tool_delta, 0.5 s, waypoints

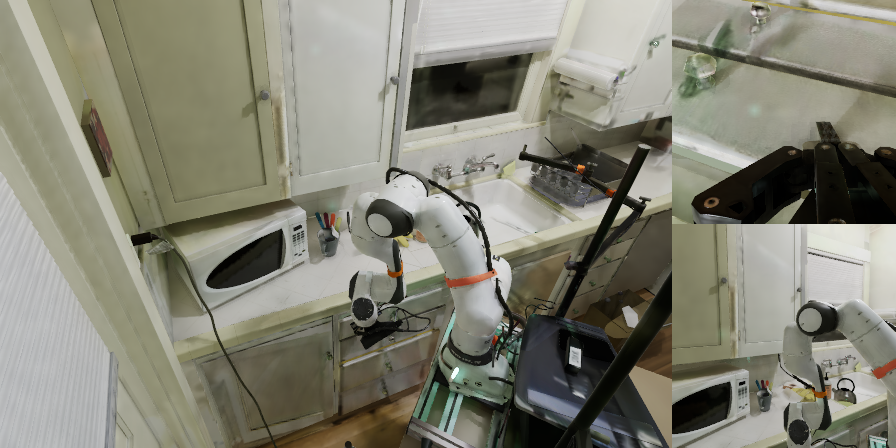R 121 1211 971, 10 84 54, -87 34 -36, 0. Camera 1095, 0 60 80, 100 0 0

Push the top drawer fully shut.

R496499504501499500500
